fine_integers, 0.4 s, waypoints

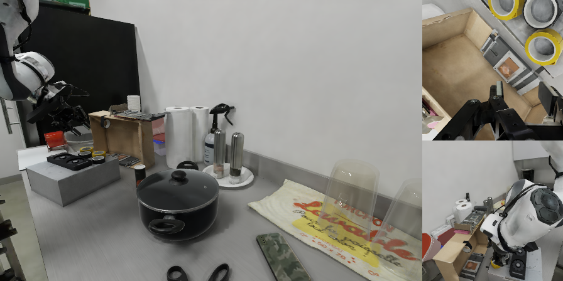R 491 382 196, 60 -7 -80, -68 48 -55, 42. Camera 270 -605 441, 68 67 -30, 71 -70 3
49140,38238,19558,-12862,22348,-5119,4194

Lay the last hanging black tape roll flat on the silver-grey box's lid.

53958,39732,24453,-7051,23150,1334,5238
